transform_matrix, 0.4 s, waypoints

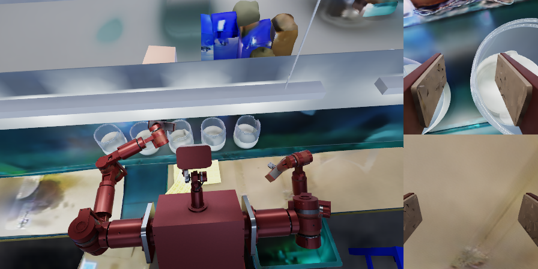R 338 -427 104, 25 -1 -97, 59 -79 16, 74. L 641 171 224, 64 -5 -76, -17 -98 -7, 37. Camera -180 -13 1280, 57 -2 -82, -6 -100 -2
right matrix: 0.765 0.593 0.253 0.338 0.614 -0.789 -0.007 -0.427 0.195 0.161 -0.968 0.104; gripper: 0.074
left matrix: 0.746 -0.170 0.644 0.641 -0.177 -0.983 -0.054 0.171 0.642 -0.074 -0.763 0.224; gripper: 0.037

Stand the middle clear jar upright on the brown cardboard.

right matrix: 0.765 0.593 0.252 0.338 0.614 -0.789 -0.008 -0.427 0.194 0.161 -0.968 0.104
left matrix: 0.760 -0.171 0.627 0.659 -0.176 -0.983 -0.054 0.168 0.625 -0.070 -0.777 0.171; gripper: 0.036
